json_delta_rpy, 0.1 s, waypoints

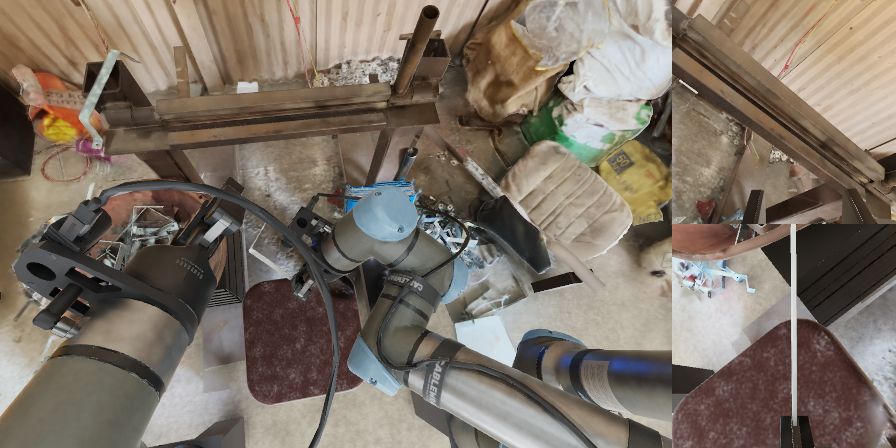R 357 42 607, -5 46 -89, 79 -53 -32, 2. L 406 111 916, 83 -25 -50, 18 -73 66, 46. Camera 228 23 1286, 33 -11 -94, -16 -99 6

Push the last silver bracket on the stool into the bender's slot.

{"right": {"position": {"x": 31.2, "y": -24.2, "z": 69.7}, "rotation": {"roll": 12.4, "pitch": 0.7, "yaw": 0.8}, "grip": 0.00}, "left": {"position": {"x": 0.1, "y": 0.0, "z": 0.0}, "rotation": {"roll": 0.1, "pitch": 0.0, "yaw": -0.2}}}
